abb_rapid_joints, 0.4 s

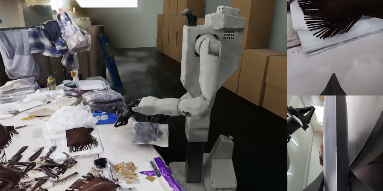R joints 20 -5 20 85 -71 -28 28, 377 80 57, 60 80 -3, -2 -3 -100, 24. L joints 16 47 -39 -97 71 31 -36, 621 278 150, 68 -1 -73, -2 -100 -1, 0. Torso joints -170. Base. Camera 442 1836 940, -1 -94 -34, -100 1 0
T_ROB_R: MoveAbsJ [20.2,-4.5,20.3,84.5,-71.3,-27.7,28.4], vmax, fine, tool0;
T_ROB_R: g_MoveTo 23.7;
T_ROB_L: MoveAbsJ [15.6,46.6,-39.5,-96.7,71.0,31.1,-35.6], vmax, fine, tool0;
T_ROB_L: g_MoveTo 0.0;
Set_torso [-170.0];
Set_base [0.0,0.0,0.0];

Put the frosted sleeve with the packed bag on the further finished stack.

T_ROB_R: MoveAbsJ [20.2,-4.5,20.3,84.7,-71.3,-27.7,28.6], vmax, fine, tool0;
T_ROB_R: g_MoveTo 0.0;
T_ROB_L: MoveAbsJ [16.0,47.7,-38.9,-96.0,70.3,29.9,-33.3], vmax, fine, tool0;
Set_base [0.0,-0.1,0.0];
